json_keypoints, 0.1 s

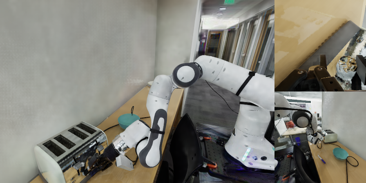R 683 330 49, 60 57 -56, 18 59 79, 44. Camera 317 685 621, 32 -88 -34, -94 -34 0
{"arm": {"points": [610.8, 261.5, 116.6, 676.8, 311.4, 24.0, 688.4, 348.7, 74.2]}}

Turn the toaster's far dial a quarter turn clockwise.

{"arm": {"points": [596.1, 271.6, 127.0, 658.9, 320.6, 31.9, 671.5, 358.5, 80.6]}}
